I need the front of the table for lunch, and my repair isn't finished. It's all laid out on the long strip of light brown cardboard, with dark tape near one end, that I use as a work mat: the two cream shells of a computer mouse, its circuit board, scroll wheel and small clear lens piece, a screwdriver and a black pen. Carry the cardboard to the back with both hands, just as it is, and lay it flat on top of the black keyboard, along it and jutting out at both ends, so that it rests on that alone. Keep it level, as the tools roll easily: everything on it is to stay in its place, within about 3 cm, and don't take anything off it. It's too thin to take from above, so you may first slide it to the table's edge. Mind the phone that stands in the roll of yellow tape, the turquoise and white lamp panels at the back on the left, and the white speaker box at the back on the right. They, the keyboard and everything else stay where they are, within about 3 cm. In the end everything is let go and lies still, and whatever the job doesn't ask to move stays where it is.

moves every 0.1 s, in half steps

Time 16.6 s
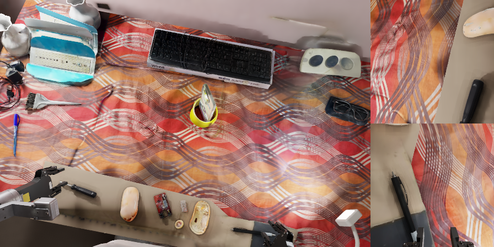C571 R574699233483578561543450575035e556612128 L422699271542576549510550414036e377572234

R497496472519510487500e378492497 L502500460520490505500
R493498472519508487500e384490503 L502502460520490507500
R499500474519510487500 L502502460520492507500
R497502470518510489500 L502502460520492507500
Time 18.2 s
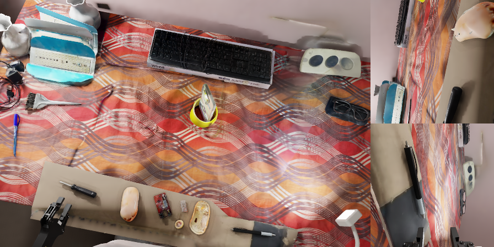C571 R575698214523533591520406529035e529606130 L425698252520534592512592464036e372611211

R487512475518504489500 L454506442529480521500e544520318
R491514476519506487500 L468510451521482515500
R493514478519506487500e530538499 L487508467522488509500
R495518478519506487500e542542498 L491508470524490509500
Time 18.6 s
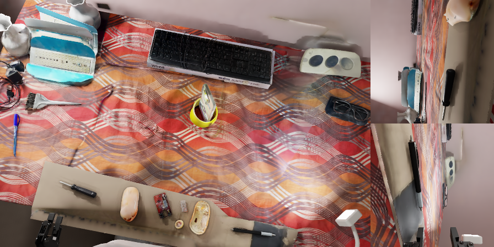C571 R574699209530517594510402514035e533613129 L421699243509518598506598482036e382616182

R489520480519504487500 L489510472524488509500e597532380
R493522484516506489500 L487514473522488509500e609534392
R495524488514506491500e526552511 L483520473518488509500
R495524488514504491500e534550511 L483520475516488507500
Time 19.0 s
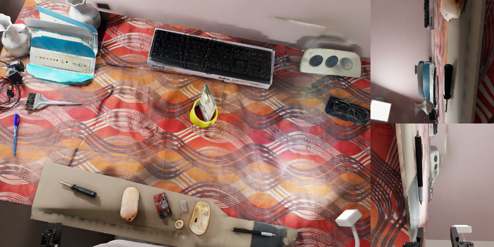C571 R573702206535502594501400502035e537622131 L420701238504503600502600497036e402623163

R492528494506500496500 L487524481510492504500e610538449
R498532498 L485528485502492502500e579530473
R498528498e483526513 L488528490
R500524504 L496526496
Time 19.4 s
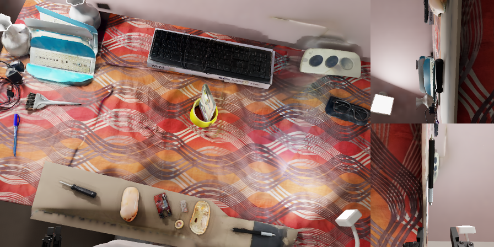C571 R572707205534500594500400500035e539628133 L418706236500500600501600500036e416628157

R506520510 L502526504e528528503
R503516514 L502524508e526528503
R502512510e528512501 L498518506
R502508510e532508499 L502512510
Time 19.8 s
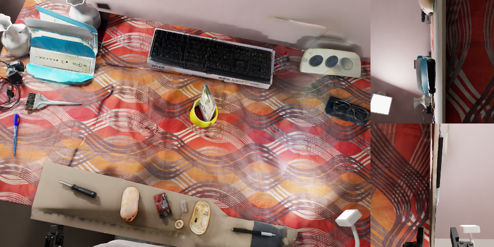C571 R573710207536500593500400500035e540632134 L418710237500500600501600500036e420633158

R496508512 L505508512
R500506512 L505508514
R502506512 L505506512
R502504512e520506501 L505506512
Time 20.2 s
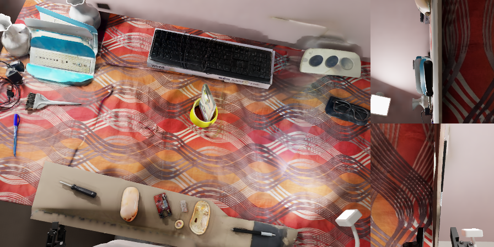C571 R574711210535500594500400500035e542633135 L418711239500500600501600500036e420634159

R502504510e524506501 L506506510
R498502510 L506504510
R498502508 L506502508
R500502508 L506502508e512506498
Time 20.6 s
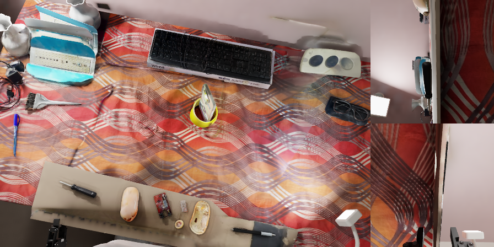C571 R574712211535500594500400500035e545633135 L419712241500500600501600500036e420635159

R500502508 L504502508e512506498
R500500508 L500502508
R500500506e514504501 L502502506
R500502506e516504501 L504500506
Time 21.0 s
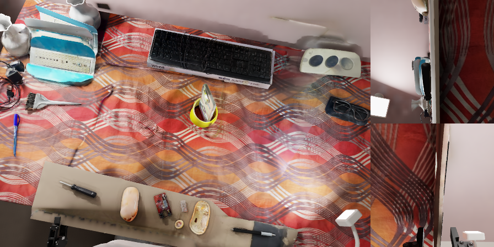C571 R574712213535500594500400501035e546633135 L419712243500500600501600500036e422636159

R498502506 L504500506
R500502506 L504502506
R500502506 L504502506
R500500506 L504500508
